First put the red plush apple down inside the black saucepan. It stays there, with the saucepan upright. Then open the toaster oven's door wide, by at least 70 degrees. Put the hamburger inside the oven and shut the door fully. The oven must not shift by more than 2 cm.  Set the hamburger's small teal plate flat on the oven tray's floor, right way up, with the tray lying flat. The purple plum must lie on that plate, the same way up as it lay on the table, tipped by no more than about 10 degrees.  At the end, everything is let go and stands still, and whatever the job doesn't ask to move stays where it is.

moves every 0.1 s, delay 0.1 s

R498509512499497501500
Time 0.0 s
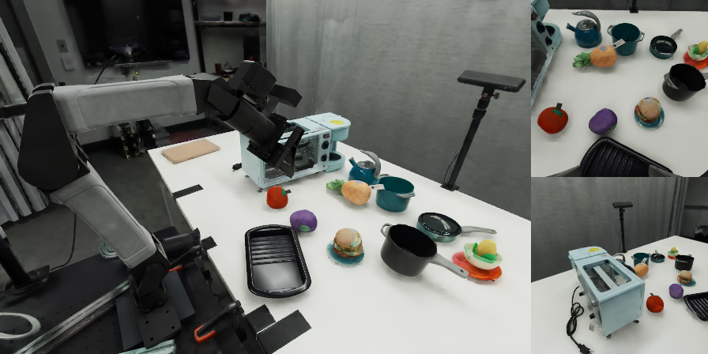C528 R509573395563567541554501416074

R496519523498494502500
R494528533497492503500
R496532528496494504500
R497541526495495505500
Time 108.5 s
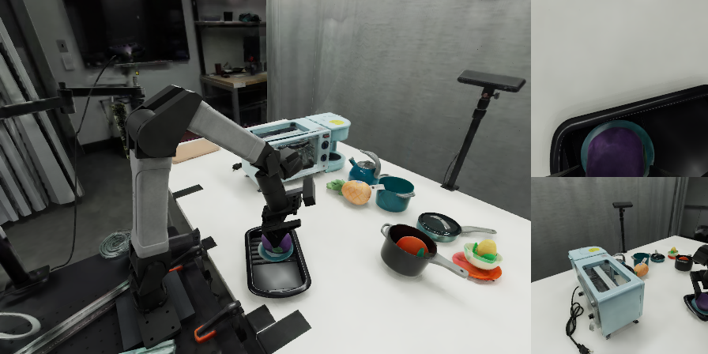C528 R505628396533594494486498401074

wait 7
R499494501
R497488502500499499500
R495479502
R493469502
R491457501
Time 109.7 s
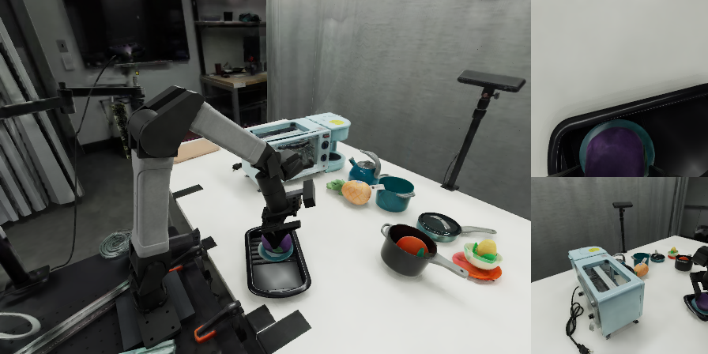C528 R504628396531595493486497401074

R490446502
R480438494
R469436484
R470452482
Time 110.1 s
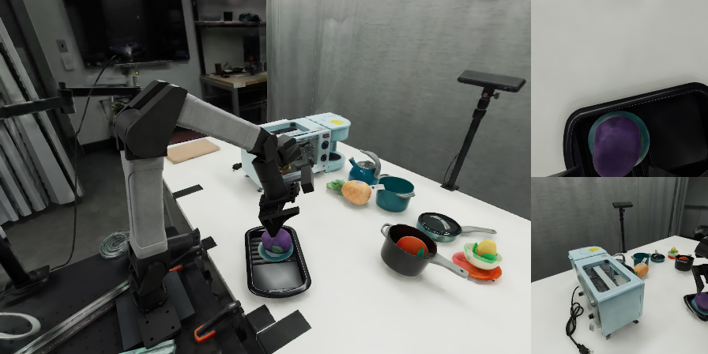C528 R502614396534594496488500401074

R477469487498501502500
R485485493498502503500
R489490496498502502500
R492489498
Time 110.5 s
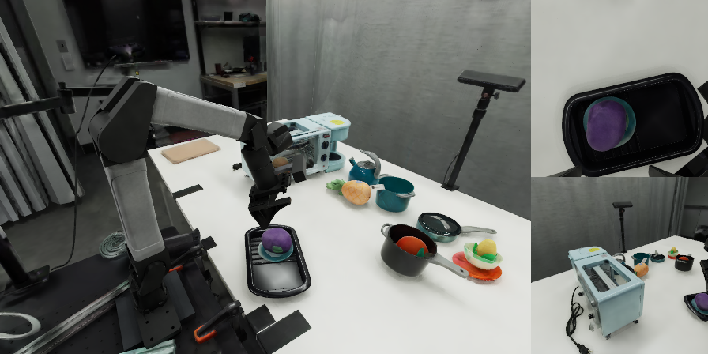C528 R498609393533594495488499401074

R494489499
R496490499
R499491498
R500493498
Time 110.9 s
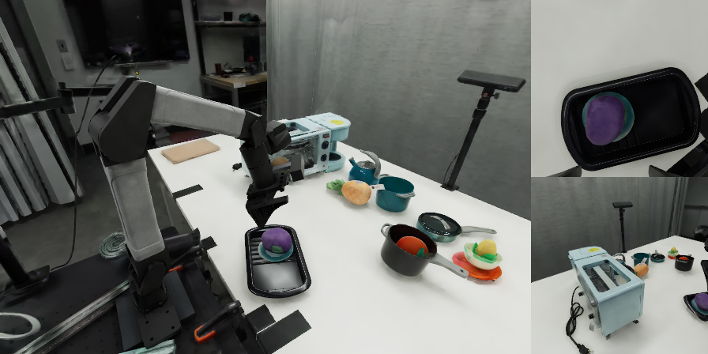C528 R496608393531595494487498401074

R501495499
R502497500
R502499500
R502500499
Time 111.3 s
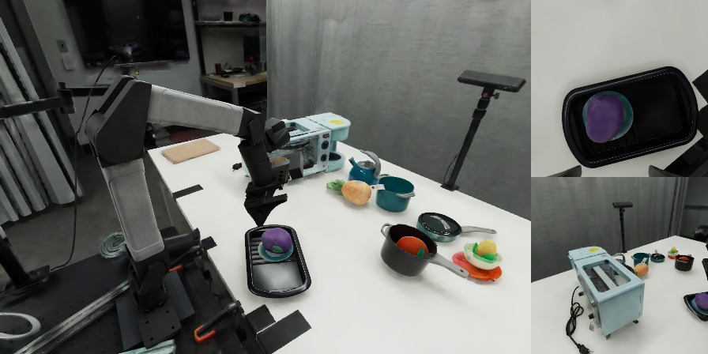C528 R496606393532595494487498401074

R502500499
hold
hold
hold
hold
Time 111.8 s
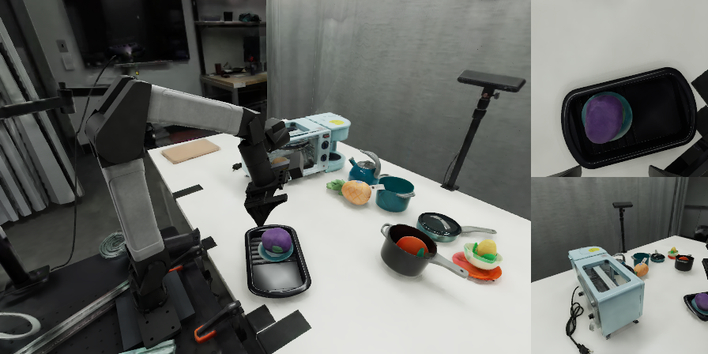C528 R496606392532594493486498401074

hold
hold
hold
hold
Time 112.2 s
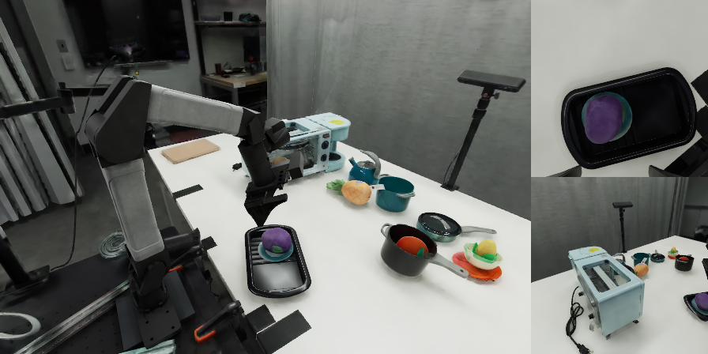C528 R496606392532594493486498401074

hold
hold
hold
hold
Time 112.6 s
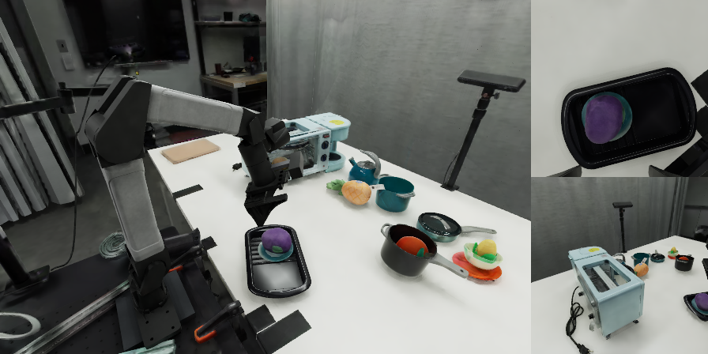C528 R496606392532594493486498401074

hold
hold
hold
hold
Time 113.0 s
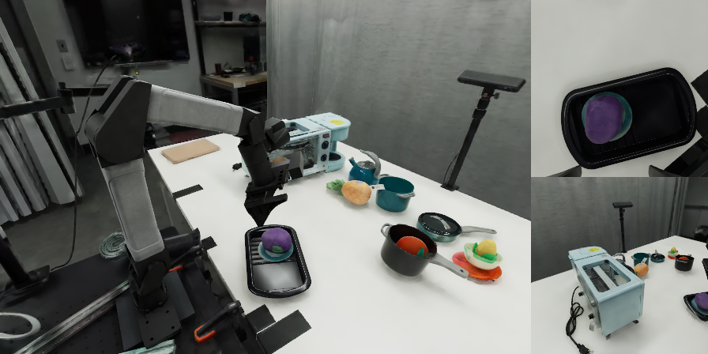C528 R496606392532594493486498401074

done
